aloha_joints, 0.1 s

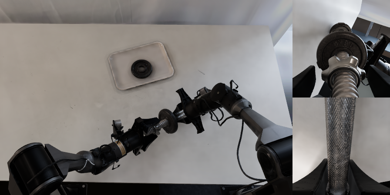R joints 11 100 -57 44 49 47, 281 -84 100, -1 53 -85, -85 -45 -27, 25. L joints -55 94 -16 3 -56 -112, 223 4 133, 53 -78 -33, 44 -8 89, 69. Camera -14 21 930, 41 1 -91, 1 -100 -1
[-0.966, 1.647, -0.287, 0.060, -0.985, -1.950, 0.69, 0.186, 1.744, -0.990, 0.771, 0.850, 0.813, 0.25]

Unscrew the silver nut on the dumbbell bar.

[-0.988, 1.657, -0.281, 0.016, -1.012, -1.381, 0.70, 0.186, 1.744, -0.990, 0.771, 0.850, 0.813, 0.00]
